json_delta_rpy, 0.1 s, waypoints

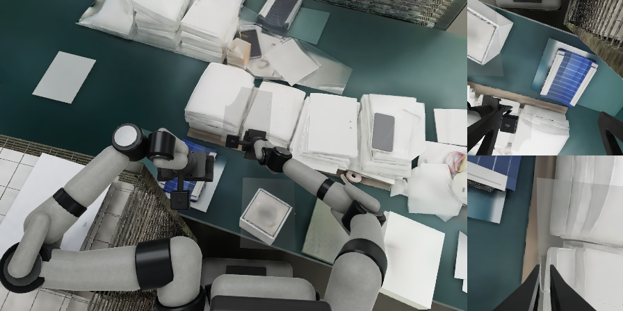R 533 45 115, 43 43 -79, 90 -12 43, 9. L 304 184 389, 1 -4 -100, -3 100 -4, 89. Camera 25 52 1212, 38 2 -92, 5 -100 0

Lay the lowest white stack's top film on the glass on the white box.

{"right": {"position": {"x": -0.8, "y": -2.4, "z": 5.8}, "rotation": {"roll": -0.4, "pitch": 0.2, "yaw": 0.3}, "grip": 0.00}}
